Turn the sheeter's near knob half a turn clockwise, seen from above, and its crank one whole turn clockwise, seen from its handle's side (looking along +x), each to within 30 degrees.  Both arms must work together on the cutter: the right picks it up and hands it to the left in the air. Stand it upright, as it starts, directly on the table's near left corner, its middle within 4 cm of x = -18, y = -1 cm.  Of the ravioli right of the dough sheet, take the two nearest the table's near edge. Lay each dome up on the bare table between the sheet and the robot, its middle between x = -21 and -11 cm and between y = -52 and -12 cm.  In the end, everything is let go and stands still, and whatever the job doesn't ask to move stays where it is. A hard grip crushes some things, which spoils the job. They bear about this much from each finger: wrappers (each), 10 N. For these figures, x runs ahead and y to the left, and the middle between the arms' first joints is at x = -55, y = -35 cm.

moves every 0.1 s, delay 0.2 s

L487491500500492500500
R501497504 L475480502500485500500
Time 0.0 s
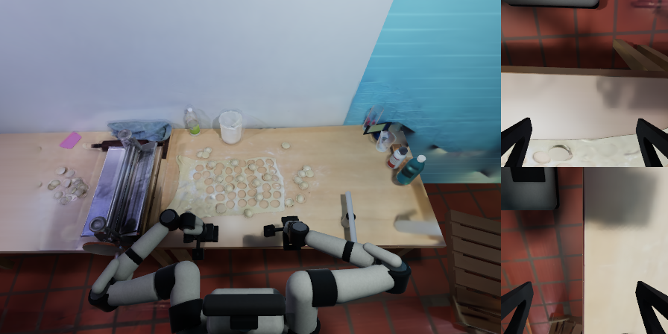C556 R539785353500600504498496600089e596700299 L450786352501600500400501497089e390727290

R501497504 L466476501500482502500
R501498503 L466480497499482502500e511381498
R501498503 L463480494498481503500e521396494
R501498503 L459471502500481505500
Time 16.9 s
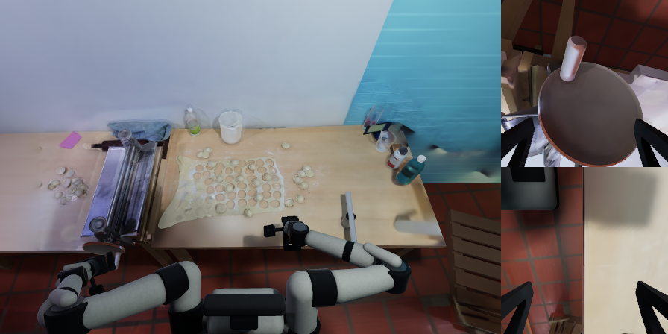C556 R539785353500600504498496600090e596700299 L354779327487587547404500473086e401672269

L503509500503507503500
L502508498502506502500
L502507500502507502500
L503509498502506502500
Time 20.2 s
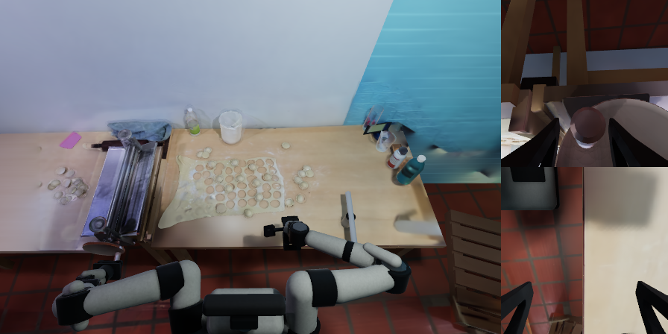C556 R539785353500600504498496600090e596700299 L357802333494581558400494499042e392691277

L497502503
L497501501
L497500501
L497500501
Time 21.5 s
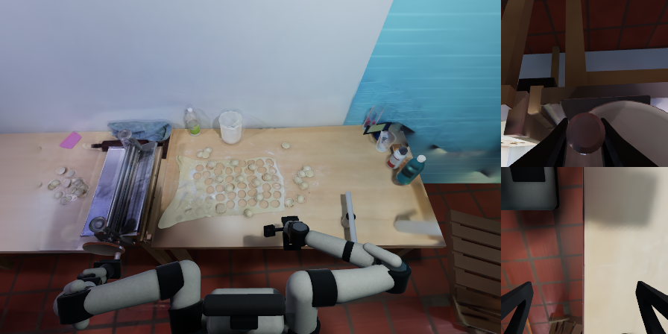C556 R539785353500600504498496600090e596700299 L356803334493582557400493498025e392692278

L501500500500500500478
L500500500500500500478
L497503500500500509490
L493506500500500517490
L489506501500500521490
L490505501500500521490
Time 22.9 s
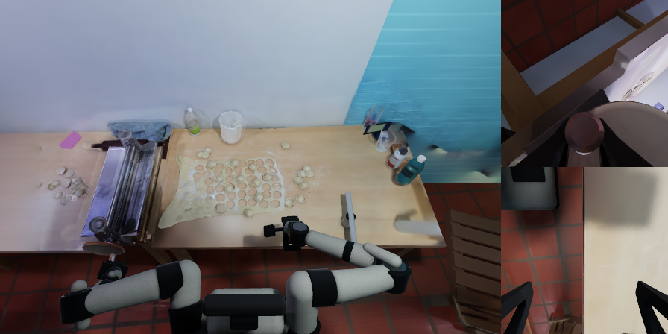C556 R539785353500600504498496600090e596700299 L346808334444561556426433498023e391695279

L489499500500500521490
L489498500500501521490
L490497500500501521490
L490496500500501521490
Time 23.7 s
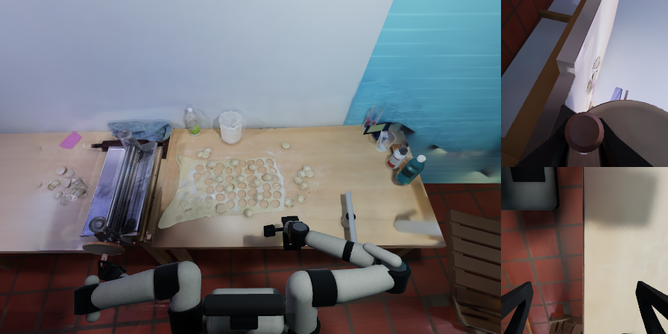C556 R539785353500600504498496600090e596700299 L337806334420521556475403499023e392708284

L492491500500500521490e482524485
L492491500500501521490e480526478
L493490500500501522490e478528471
L493489501500500522490e477530463
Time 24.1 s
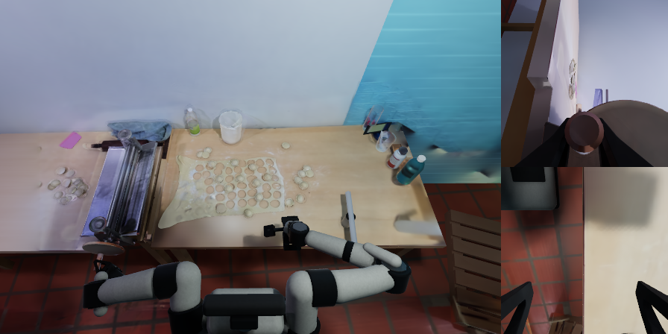C556 R539785353500600504498496600090e596700299 L333803334417497555503400500023e393715288

L495488500500500522490e475533453
L496488500499501521490e475537442
L498492500499501513490e473528439
L500496500500501506490e470520436
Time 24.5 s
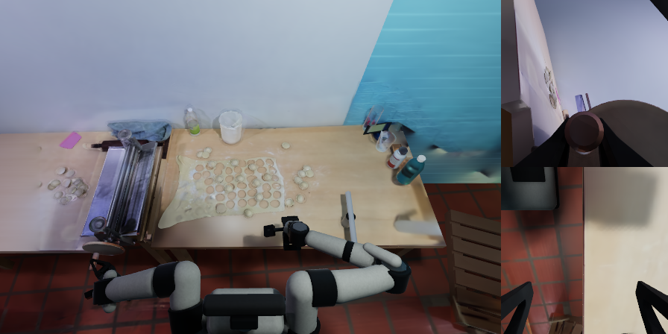C556 R539785353500600504498496600090e596700299 L330799334421474555532405501023e395724291

L501497500e469516435
L501497500e469515435
L501498500e469515435
L501498500e469515435
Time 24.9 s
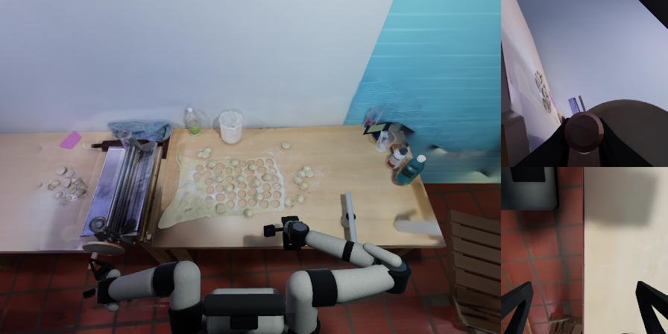C556 R539785353500600504498496600090e596700299 L330798334423468556539408501023e395726292

L501498500e469515435
L501497500e469514435
L501498500e469514435
L501498500e469514435
L501498500e469514435
L501498500e469514435
L501498500e469514435
L501499500500500493516
L501501500500500484516
L499500499501500479514
L498499501502500479500
L499500502501500479500e500470497
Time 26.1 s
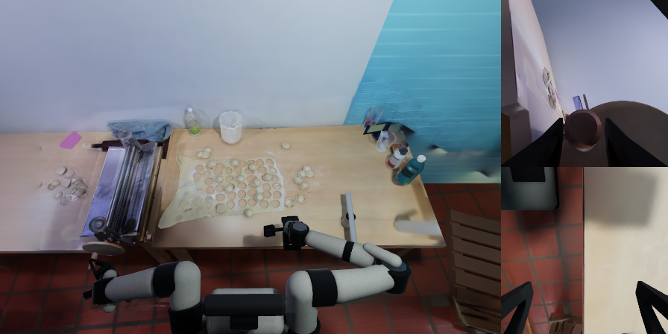C556 R539785353500600504498496600090e596700299 L330798333420478556527404502036e394721291

L500501502501500478500e501471498
L501499506502500478500
L501496510503501479500
L501499504502501479500
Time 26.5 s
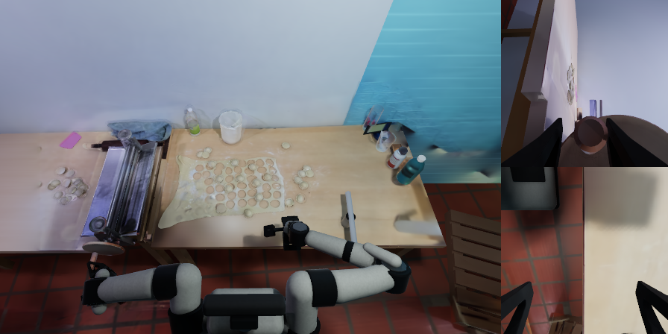C556 R539785353500600504498496600090e596700299 L330800332416502555499400502037e393711289

L501501500500500478500
L503502499500500478500
L503500502502500479500e503483495
L503500502502501479500e504486496
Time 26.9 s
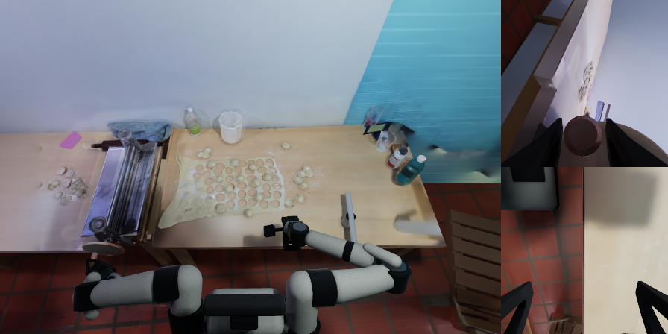C556 R539785353500600504498496600089e596700299 L329800333420525555470405500037e393702285

L502499506501501479500
L502496511503501479500
L501497505502501479500
L499498499501500479500
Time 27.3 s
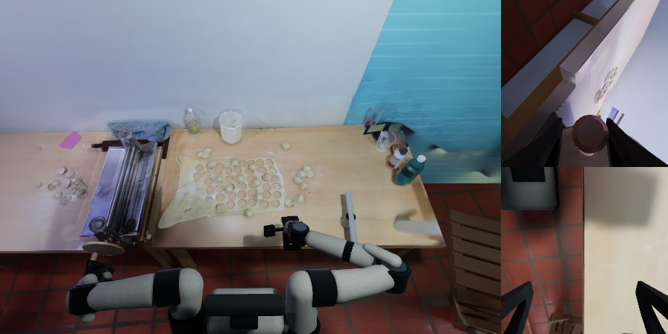C556 R539785353500600504498496600089e596700299 L331801333431547555443418500037e394697282

L500498500501500479500
L503500501501501479500
L503501500501501480500
L502500500501500480500
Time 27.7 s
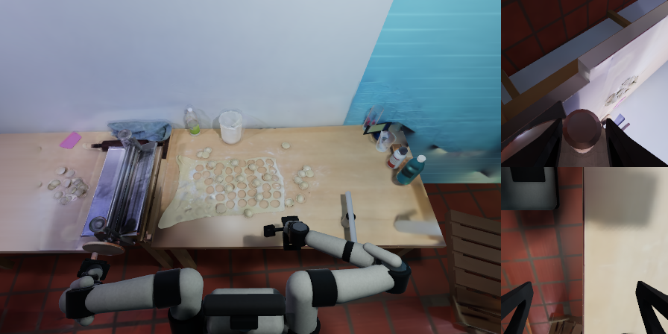C556 R539785353500600504498496600089e596700299 L331801334447564556422437498037e394696281

L503500500501500479500
L504501500501501479500
L505502500500502479500
L506503501500502487500
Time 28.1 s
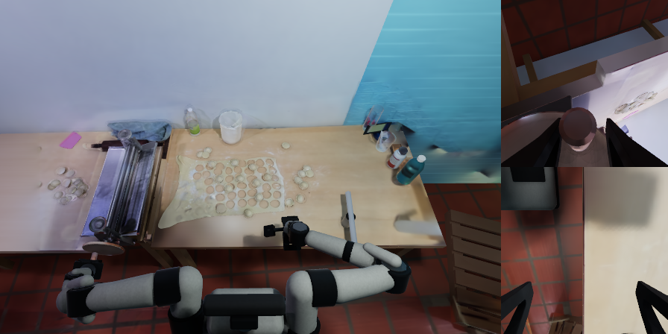C556 R539785353500600504498496600089e596700299 L330800333466576556408462497037e393697282

L504503501500501495500
L504504500
L504502501
L503501501
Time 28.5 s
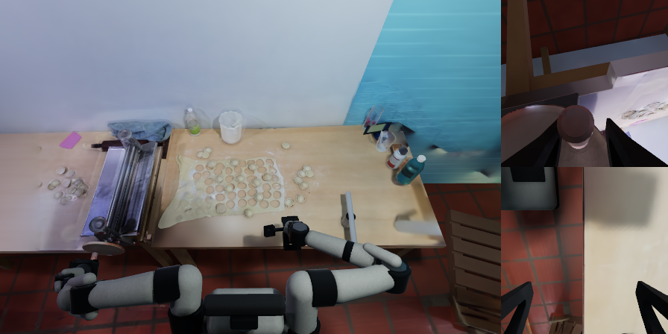C556 R539785353500600504498496600089e596700299 L331801333478579557403475497037e393701284

L504500501
L503501501
L503501500
hold
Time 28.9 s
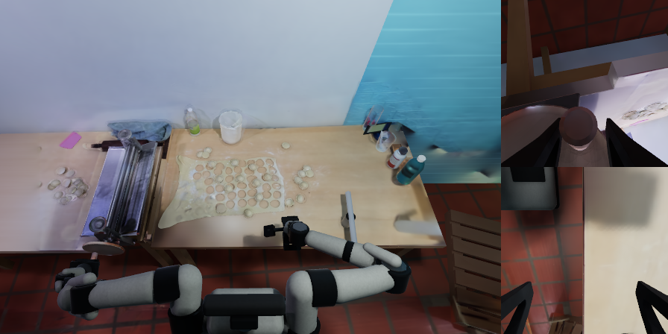C556 R539785353500600504498496600089e596700299 L331801334478579557403475497037e392701284

L500500499500500500463
L500500500500500500463
L499500500500500501477
L499500500500500501478
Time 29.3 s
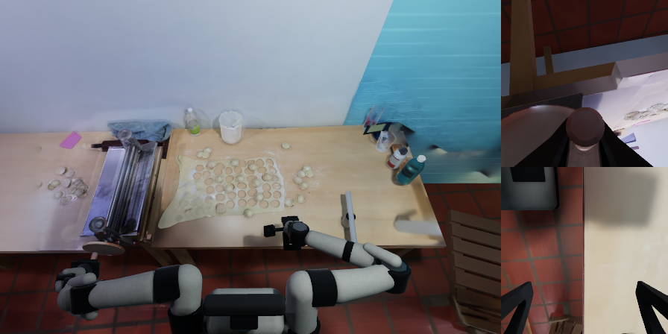C556 R539785353500600504498496600089e596700299 L332801334479579557403476498023e392700284

L499500500500500501478
hold
L497496500500500508490
L494492500500500516490
L493489500500500520490
L493487501500500520490
L494487501500500520490
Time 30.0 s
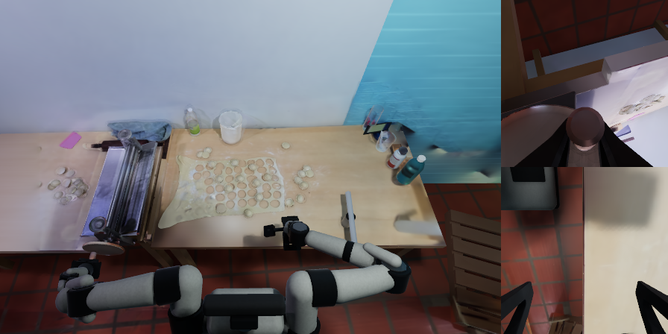C556 R539785353500600504498496600089e596700299 L331799334468576557407463498023e393697282

L495488500500500520490
L496488500500500520490
L497487500500500520490
L498487500500499520490
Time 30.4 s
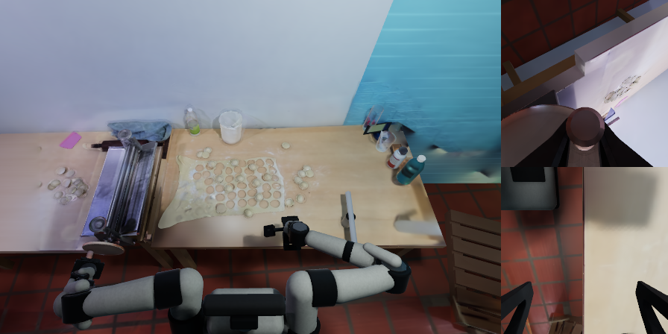C556 R539785353500600504498496600089e596700299 L329795334449564557421439498023e394692278

L499488500500499519490
L500488500500499519490
L501488500500500519490
L502488500500500519490
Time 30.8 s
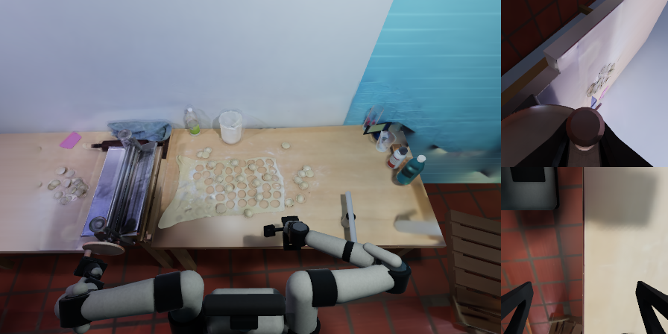C556 R539785353500600504498496600089e596700299 L328790334433548556442419499023e395690276

L502488500500500519490
L503488500500499519490
L504488500500499520490
L505489500499500520490
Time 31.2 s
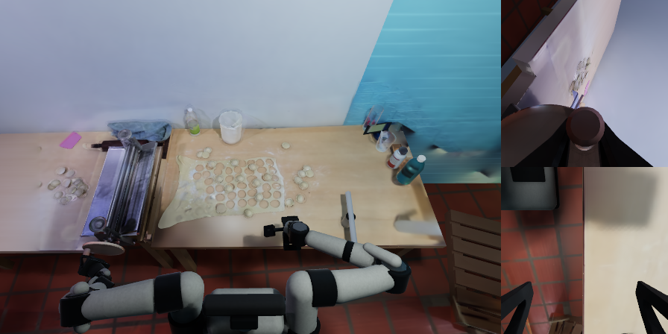C556 R539785353500600504498496600089e596700299 L329785334421525556469405499023e395691277

L506489500500500520490e503506516
L506490500500500520490e503508518
L508491502500500519490
L507491500500499519490
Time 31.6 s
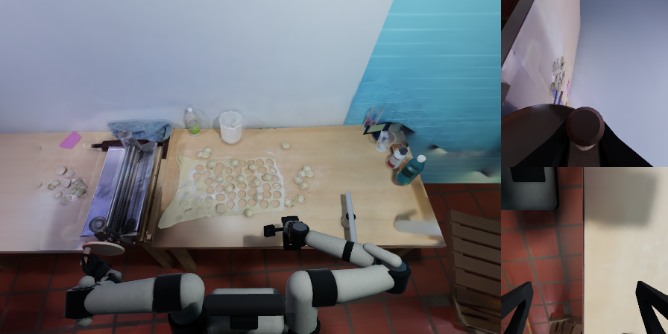C556 R539785353500600504498496600089e596700299 L332781334417505556494400500023e395693281

L508492500500499519490
L509492500500500520490
L509493499500500520490
L506496499500499512490
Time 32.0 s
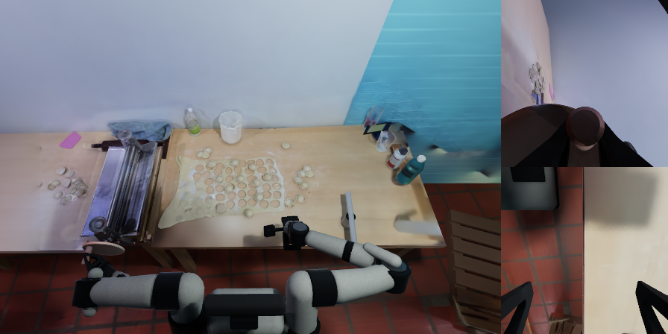C556 R539785353500600504498496600089e596700299 L335778334419483556520402500023e395698287

L502499499500499504490
hold
hold
hold
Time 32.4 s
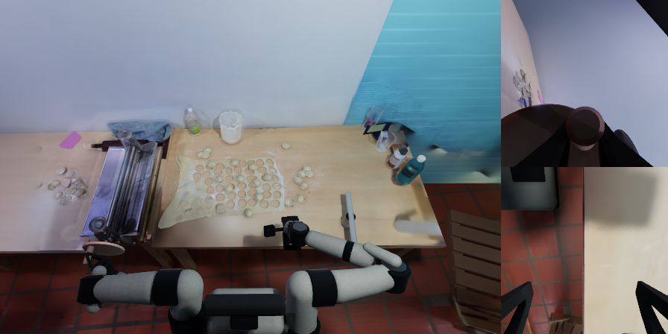C556 R539785353500600504498496600089e596700299 L337777334422472556534406501023e395702289

L499500499500500492516
L499501499500500484516
L498501499501500480514
L498499501501500480500
L499499501501500480500
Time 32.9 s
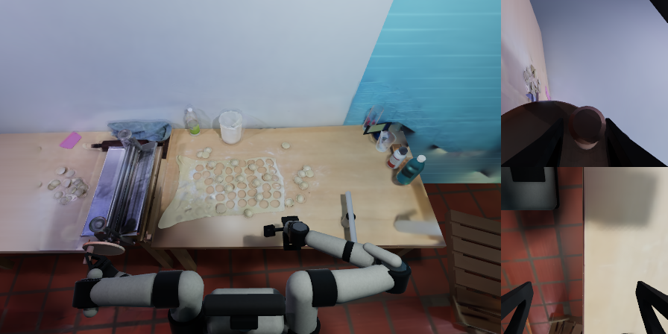C556 R539785353500600504498496600089e596700299 L336778334419483556521402501036e395698285

L500500501501500480500
L499500501501500480500
L500500501501500479500
L500500501501500480500
